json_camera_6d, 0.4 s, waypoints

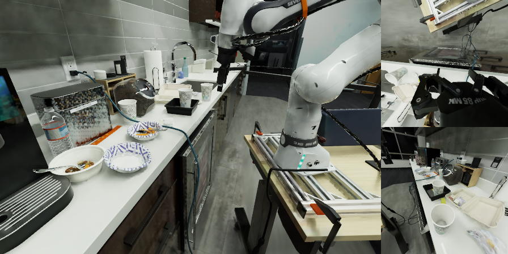R 138 -176 784, -4 79 61, -33 56 -76, 88. Camera 377, 0 -90 -43
{"arm": {"position": [0.138, -0.176, 0.784], "rotation": [0.942, 0.236, -0.239, -0.333, 0.561, -0.758], "gripper": 0.088}}

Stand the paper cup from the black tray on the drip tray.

{"arm": {"position": [0.069, -0.173, 0.883], "rotation": [0.667, 0.682, -0.300, -0.720, 0.487, -0.495], "gripper": 0.088}}
